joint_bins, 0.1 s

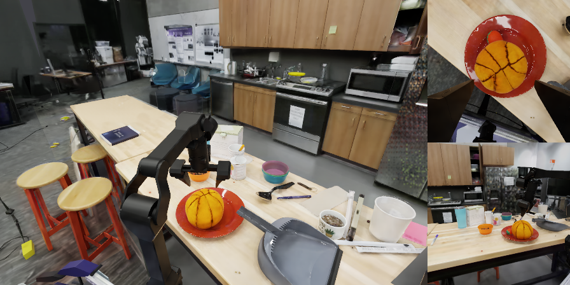R joints 24 87 95 -86 -3 -13, 265 124 170, 18 13 -98, 60 -80 0, 86. Camera -121 -329 613, 63 64 -44, 70 -71 -4

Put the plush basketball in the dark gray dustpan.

128 129 127 127 128 128 255
